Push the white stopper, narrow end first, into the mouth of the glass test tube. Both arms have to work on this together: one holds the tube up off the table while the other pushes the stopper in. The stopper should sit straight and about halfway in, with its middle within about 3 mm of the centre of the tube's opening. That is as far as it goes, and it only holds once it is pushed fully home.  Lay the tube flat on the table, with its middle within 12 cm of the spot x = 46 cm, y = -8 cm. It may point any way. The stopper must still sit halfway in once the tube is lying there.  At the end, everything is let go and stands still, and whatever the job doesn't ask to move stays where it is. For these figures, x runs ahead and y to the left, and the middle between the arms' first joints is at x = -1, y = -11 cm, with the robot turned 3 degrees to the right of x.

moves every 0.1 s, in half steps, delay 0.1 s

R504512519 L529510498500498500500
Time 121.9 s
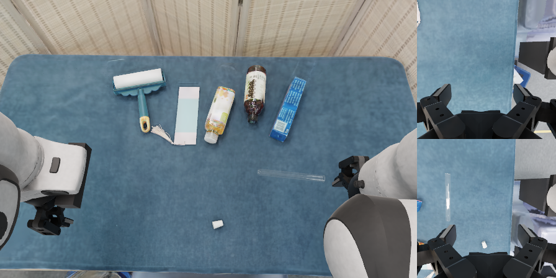C568 R563641270499600498497498400085e560556153 L437642276500600498499498400085e435556158

R510522537 L556518496500494500500
R512532548500502500500 L577526497500492500500
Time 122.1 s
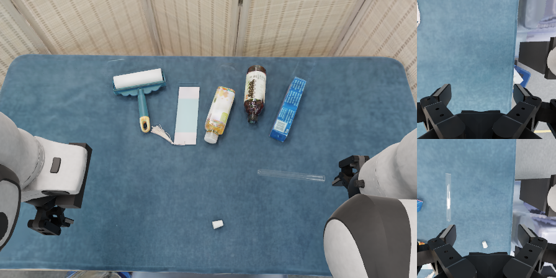C568 R563641272499600500497500400085e560556153 L439642276499600499499499400085e435556158

R516544557 L594536495500490500500
R520552564494504499500 L600544494500490498500
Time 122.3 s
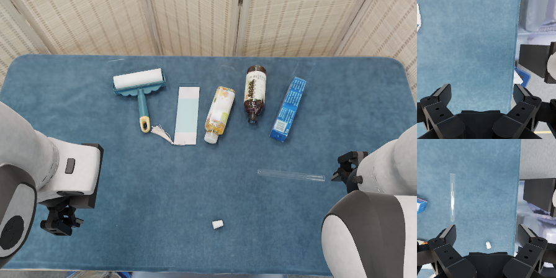C568 R563643275499600501497501400085e560555156 L445643276499600499501499400085e436556158

R523552563494504499500 L594546495498490498500
R522554565494504499500 L594550495498488498500
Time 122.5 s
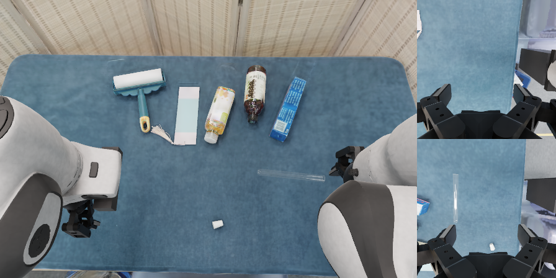C568 R564646279499600501496501400085e560553161 L452646275498600500502500400085e436555159

R523556563494504499500 L593552496497488497500
R522552558 L589552498497488497500
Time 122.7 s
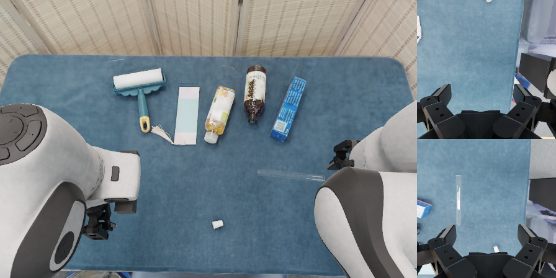C568 R565650283499600500495500400085e560551167 L458648275498600500505500400085e436555160

R522556556 L591556498497488497500
R522558556 L591560496497488497500
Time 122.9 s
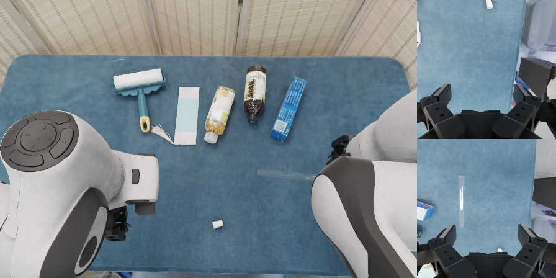C568 R565653286499600500495500400085e561549173 L464651274498600501507501400085e437554162

R521558552 L587560495497488497500
R521562552497502497500 L587564495497488497500
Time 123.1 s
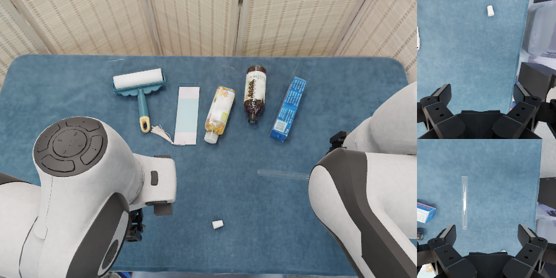C568 R566657290499600500494500400085e561548179 L470654274498600501509501400085e437553165

R521566550 L587568495497488497500
R522564548 L583568494495488497500
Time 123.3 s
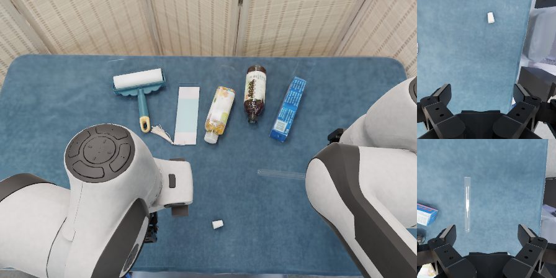C568 R567661293499600500494500400085e561548184 L476658274498600501511501401085e438552169

R521568544497502497500 L581572494495488497500
R521570544 L581576494495486497500
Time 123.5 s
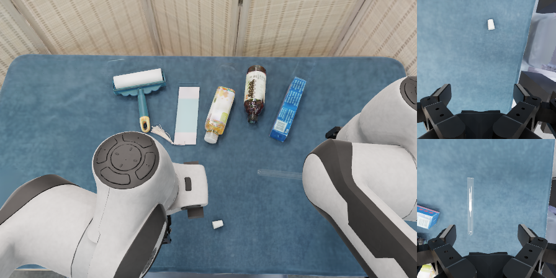C568 R568665296499600500493500400085e561548189 L481662274498600501513501401085e440550173

R519568541 L579572495495486497500
R520572539497502497500 L579576495495488495500
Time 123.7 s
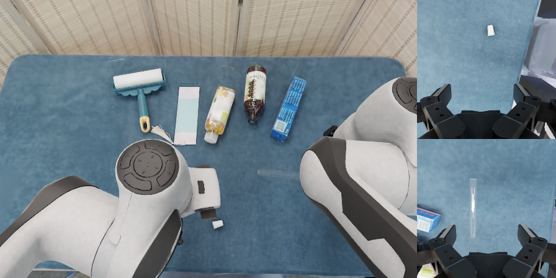C568 R568669298499600500493500400085e562548194 L486667274498600501515502401085e441549177

R520574537 L581580496495488495500
R519572535498504498500 L577578497495488495500
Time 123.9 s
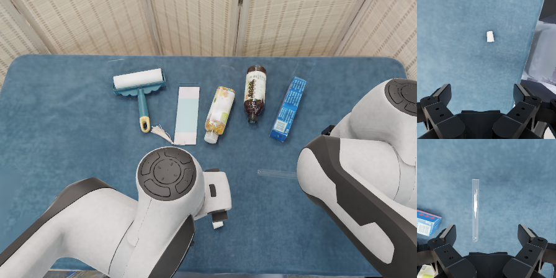C568 R569674300499600500492500400085e562548199 L490672273498600502517502402085e443549182

R517576533 L573584496495488497500
R516576530 L568586497494488499500
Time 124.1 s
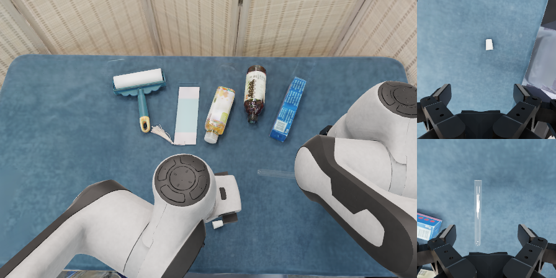C568 R570678302499600500492500400085e562549204 L495677273499600501520501402085e445548188

R514572528 L559584501494490499500
R513556523 L544566504494492499500
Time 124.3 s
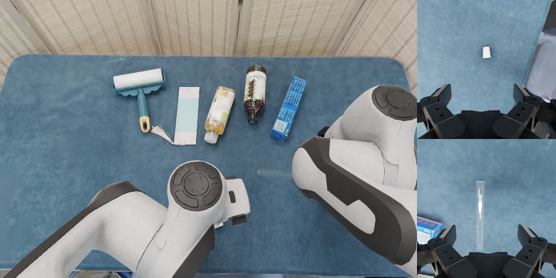C568 R570683304499600500491500400085e563550209 L500682272500600501522501403085e447548195

R512550521 L534558506496492499500
R510544519 L525552508498492502500
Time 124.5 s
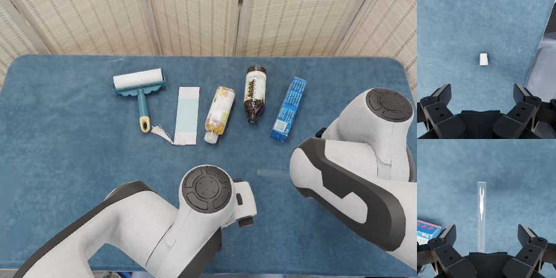C568 R570686305499600500491500400085e563551212 L502686272500600500524500403085e448549200

R511540517498504500500 L523548507498494502500
R509538514 L521544505
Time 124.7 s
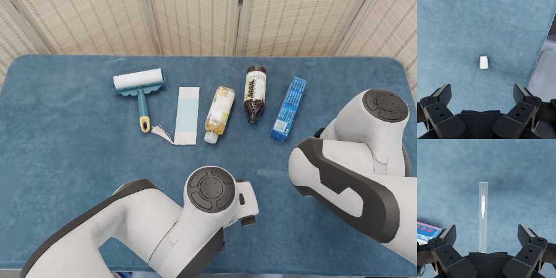C568 R570688305499600500491500400085e563552215 L503689272500600500525500403085e449549204

R509534512 L521540505498496500500
R508532512 L518536504
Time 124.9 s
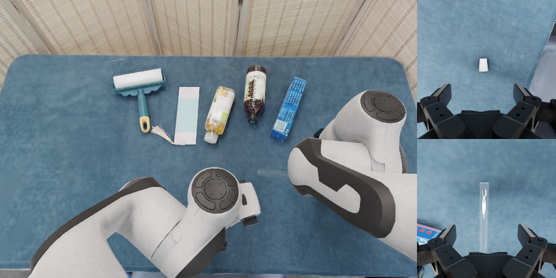C568 R571690306500600500491499400085e563552216 L504691272500600500525500403085e449550207

R508530512 L516534502
R508528512 L516532502498496500500
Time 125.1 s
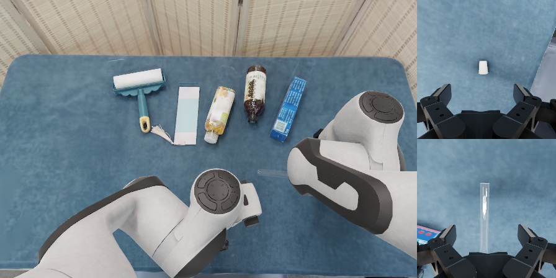C568 R571691306500600499491499400085e563553218 L505693272500600500526500403085e450550209

R508528512 L516530504
R506526510 L516528504
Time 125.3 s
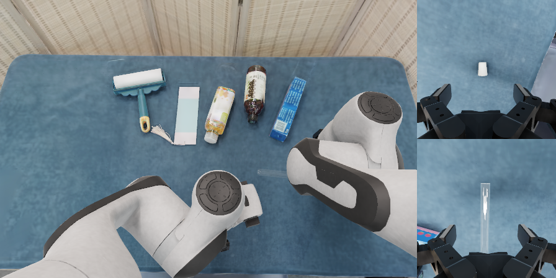C568 R571692307500600499491499400085e563553219 L506694272500600500526500404085e450551211

R506522508 L512524503
R506518508 L509520504
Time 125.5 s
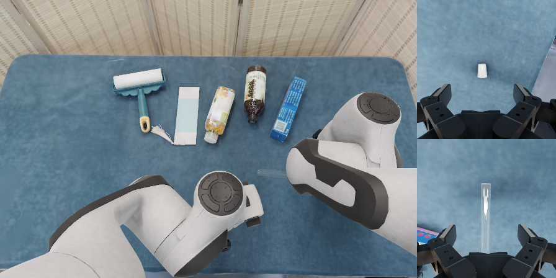C568 R571693307500600499491499400085e563553220 L506695272500600500527500404085e450551213

R506516508 L507516504
R505514507 L505514503
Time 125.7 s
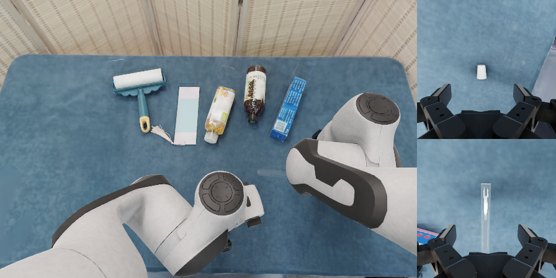C568 R571694307500600499491499400085e563554220 L507696272500600499527499404085e450551213

R505512507 L505512503
R503510505 L505512503
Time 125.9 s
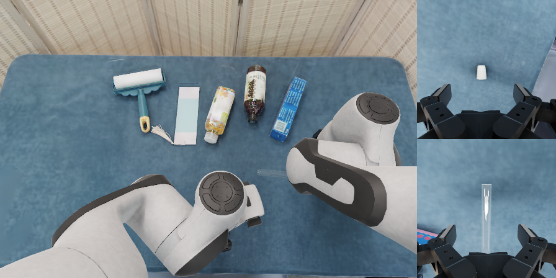C568 R572694307500600499490499400085e564554221 L507696272500600500527500404085e451551214

R502506502 L503512503
L503510503
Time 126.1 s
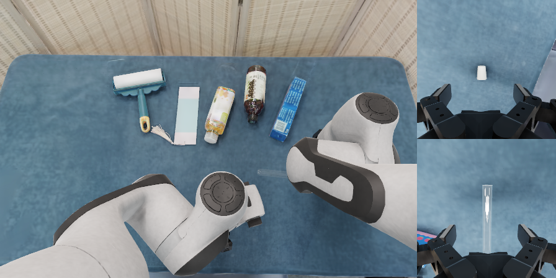C568 R572695308500600499490499401085e564554222 L507696272500600500527500404085e451552215

L502506502
R498496500
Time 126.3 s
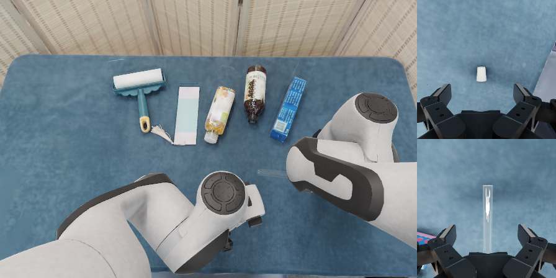C568 R572696308500600499489499401085e564555222 L507697272500600499527499404085e451552216

R498496498
R498496498 L498496502
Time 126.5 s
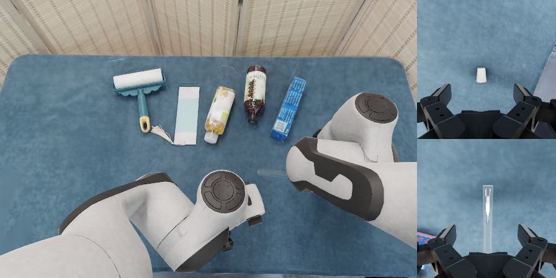C568 R572696308500600499489499401085e564555222 L508698272500600499528499404085e451552216

R498496498 L498496500
R498496498 L498496500
R498496498 L498498500
R498496498 L496498499
R498496498 L498498500
R498496498
R498496498
R495520497500500500461 L492514498502498500461
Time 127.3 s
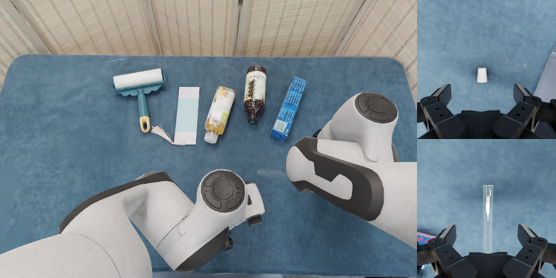C568 R572696308500600499489499401085e564555222 L508698273500600499527499404085e451552217

R491542496500500500461 L484530496500498500461
R491562494500500500463 L485546495500498500463
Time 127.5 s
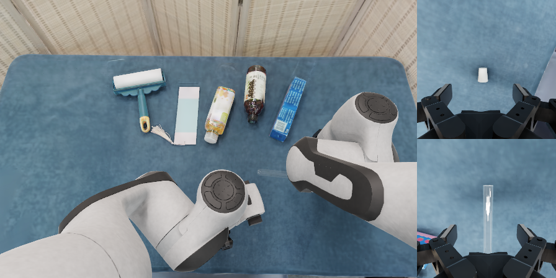C568 R572696308500600499489499401068e564555223 L507698273499600500528500404067e451552217

R491576494500500500479 L488556491498500500479
R489576495498500500493 L496554489496500499495
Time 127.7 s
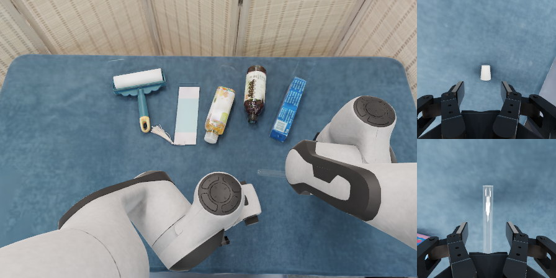C568 R572700307500600500489500401046e564556225 L505701274499600501528501404046e451553219

R490568500 L503552488
R489558502 L506546491
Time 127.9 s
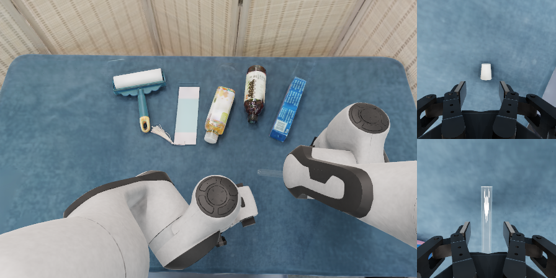C568 R572704307500600499489499401046e564557228 L504704273499600500528501404046e451554222

R490546506 L508540494
R490538508 L509534498
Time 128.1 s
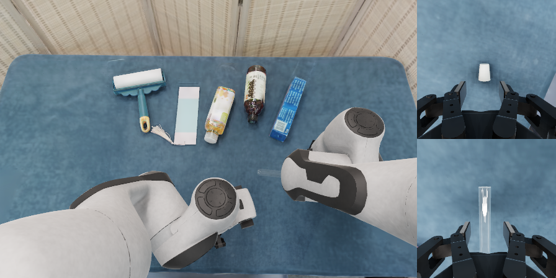C568 R572707306500600499489499401046e564559230 L504707272499600500528500404046e452555225

R490530508 L510526500
R490530510 L512524501
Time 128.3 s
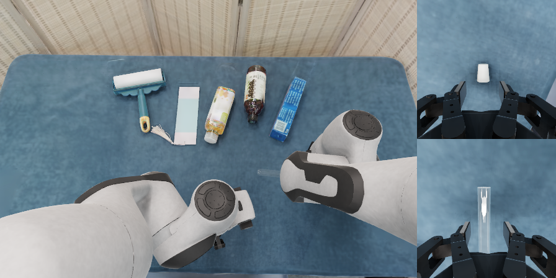C568 R572709306500600499489499401046e564559231 L504709272499600500528500404046e452556227

R490530510 L512524503
R490532510 L512524501
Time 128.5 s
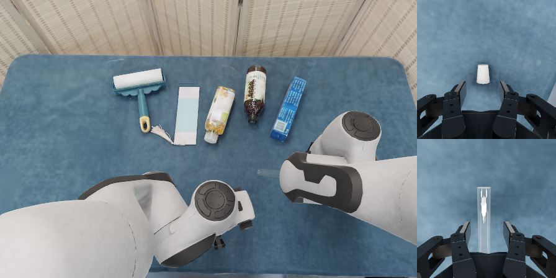C568 R572709306500600499489499401046e564560232 L504710272499600500528500404046e453557228

R490532510 L510524500
R490530510 L510522500
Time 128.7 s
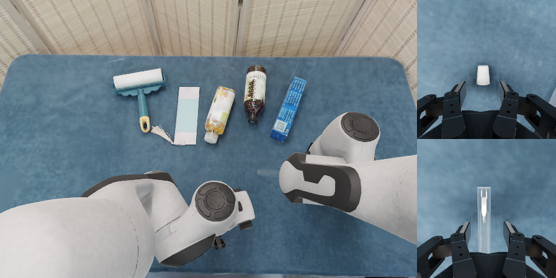C568 R572710306500600499489499401046e564560233 L504711272499600500528500404046e453557229

R491526510 L510518502
R491522510 L510514502
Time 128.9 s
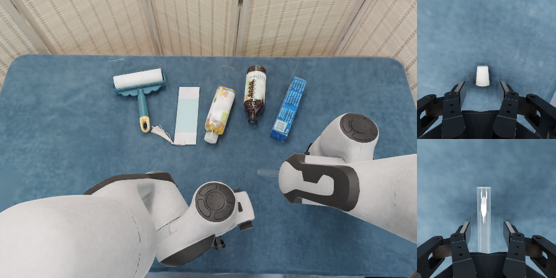C568 R572711306500600499489499401046e564561234 L504712272499600500528500404046e453558229

R491520510 L510510502
R492518508 L510510502
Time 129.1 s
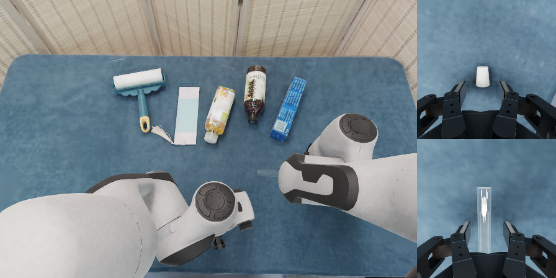C568 R572712306500600499489499401046e564561234 L504712272499600500528500404046e453558230

R490518508 L510508502
R492516508 L508508500
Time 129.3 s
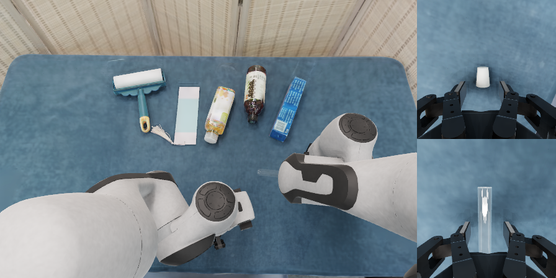C568 R572712306500600499489499401046e564561235 L504712272499600500528500404046e454558230

R492512506 L506508499
R497506503 L502504500
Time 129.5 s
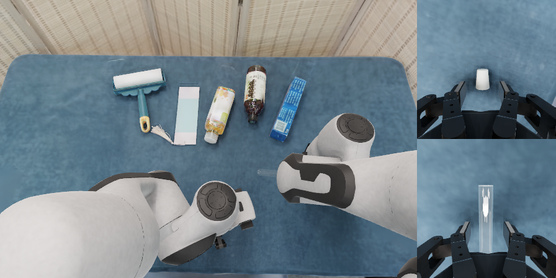C568 R571714307500600499489499401046e564562236 L505713272499600499528499404046e454559231

L500502500
hold
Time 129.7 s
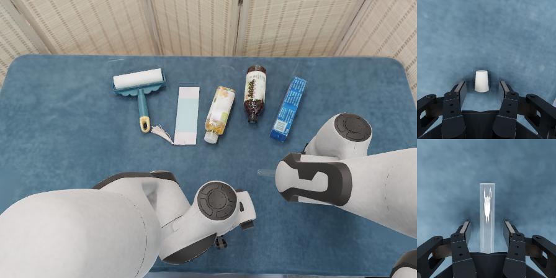C568 R571714307500600499489499401046e564563237 L505713272499600499528499404046e454559231

R500494498
R500496498
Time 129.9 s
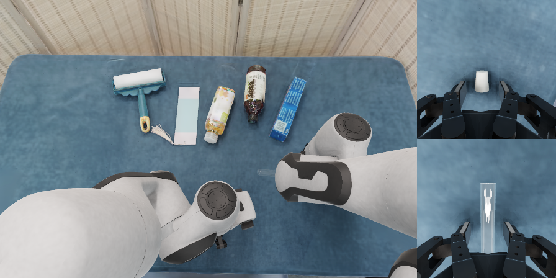C568 R571714307500600499489499401046e564563237 L505713272500600499528499404046e454559232

R500496498
R500496498
R500496498
R500496498
R500496498
R500496498
R500496498502500500460 L498496500500500500460
R500496498502500500460 L498496500500500500460
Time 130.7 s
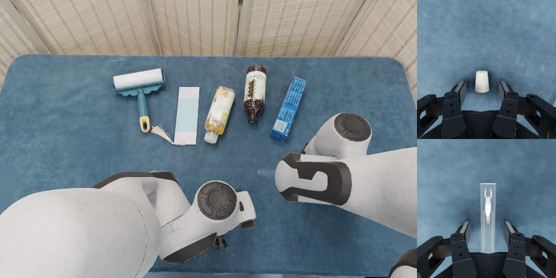C568 R571714308500600499489499401044e564563237 L505713272500600499528499404044e454559232

R501496496500500500460 L498496500500500500460
R501496494500500500471 L498496500500500500472
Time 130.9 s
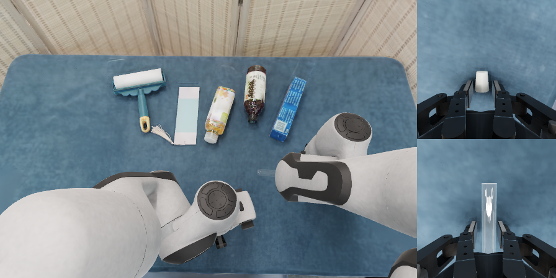C568 R571714308500600499489499401019e564563237 L505713272500600499528499404018e454559232

R501498494500500500481 L498498500500500500482
R501498494500500500481 L498496500500500500482
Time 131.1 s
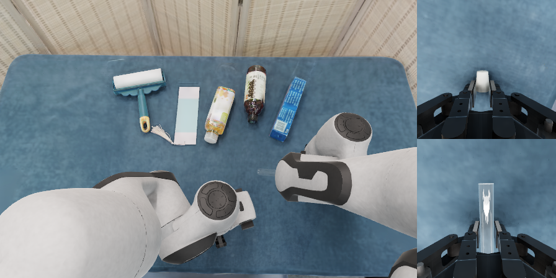C568 R571714308500600499489499401019e564563237 L505713272500600499528499404018e454559232

R501498494500500500481 L498498500500500500482
R501498494
R501496494
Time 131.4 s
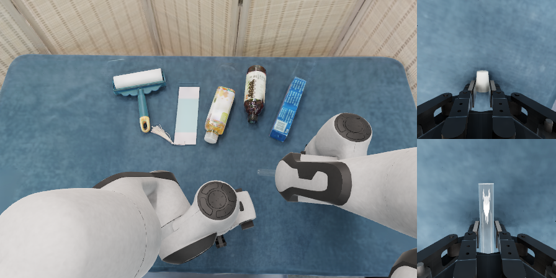C568 R571714308500600499489499401019e564563237 L505713272500600499528499404018e454559231

R501496496
hold
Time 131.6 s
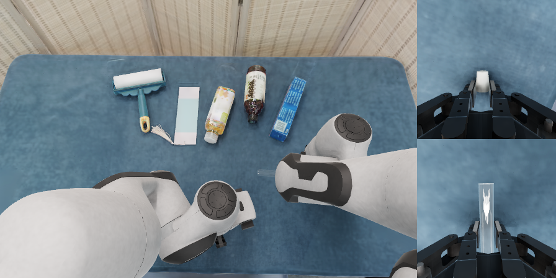C568 R571714307500600499489499401019e564562236 L505713272500600499528499404018e454559231

L498498500
L498496498
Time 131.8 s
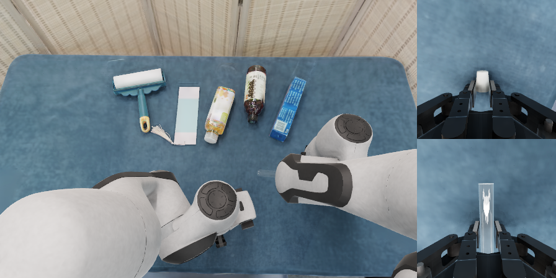C568 R571714307500600499489499401019e564562236 L505713272500600499528499404018e454559231

R502484500 L498482498
R502470500 L498468498
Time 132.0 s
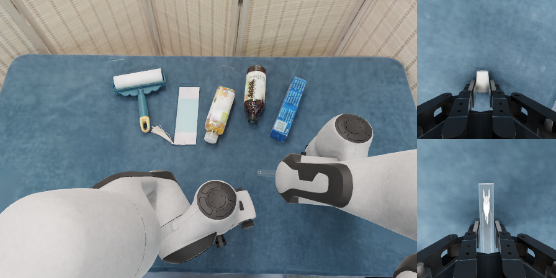C568 R571713307500600500489500401019e564562236 L505713273500600499528499404018e454559231

R502442500 L497440495
R501418496 L495418495
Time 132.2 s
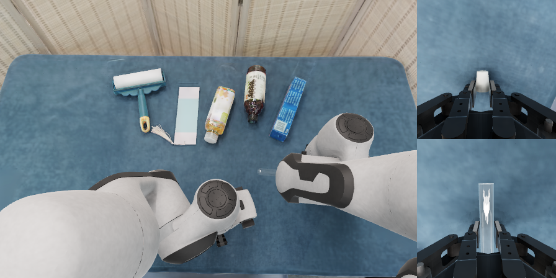C568 R571711308500600500489500401019e564561234 L506710273501600499529499404018e453557229

R497392495502484500490 L491412494496504501490
R495376493506468499490 L489414493492506500490
